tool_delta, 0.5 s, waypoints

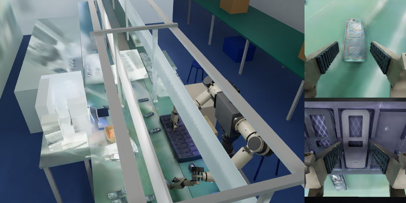R 206 1724 1839, -6 100 -7, 28 -4 -96, 51. L 144 1755 1217, -53 71 47, 66 0 75, 56. Camera 1777, 0 60 80, 100 0 0

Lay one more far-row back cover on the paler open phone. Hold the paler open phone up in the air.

R501499512500500500501 L489500511500500500501
